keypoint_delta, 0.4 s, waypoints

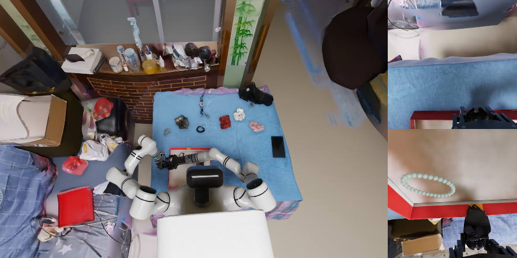R -185 1302 435, -91 41 -1, 0 -3 -100, 55. L -220 1313 432, 11 99 -3, 1 3 100, 42. Camera 1395, -1 89 46, 100 2 0

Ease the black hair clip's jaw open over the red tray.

R544474501500502507500500493 L532499502457500457458502541
